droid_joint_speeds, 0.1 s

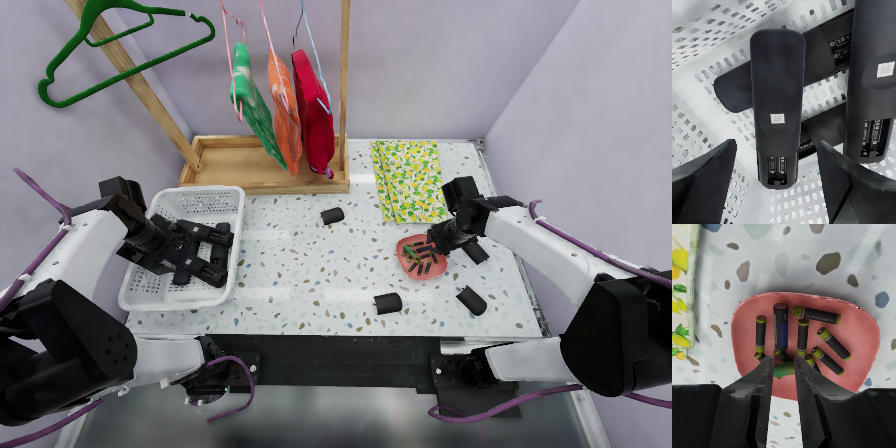R joints 9 93 61 -46 12 79, 309 -249 66, 21 -16 -96, -93 -33 -15, 16. L joints 27 88 63 -52 -10 -39, 254 440 94, 11 25 -96, 92 -40 0, 69. Camera 29 26 703, 47 0 -88, 1 -100 0

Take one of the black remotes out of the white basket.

[0.00, 0.00, 0.00, 0.00, 0.00, 0.00, 0.82, -0.05, -0.07, -0.32, 0.30, -0.07, 0.02, 0.29]
